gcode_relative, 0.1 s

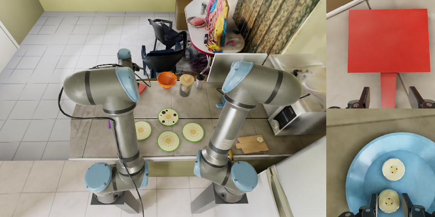R 560 -434 22, -2 -17 -98, -100 8 0, 37. L 610 250 61, 1 0 -100, -40 -92 0, 56. Camera -191 47 997, 57 -2 -82, -1 -100 1

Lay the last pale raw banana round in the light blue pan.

T1 G91 G1 X-0.2 Y0.0 Z5.5 A0.0 B0.0 C0.0 S36.6
T2 G91 G1 X0.0 Y0.0 Z0.0 A0.0 B0.0 C0.0 S56.3
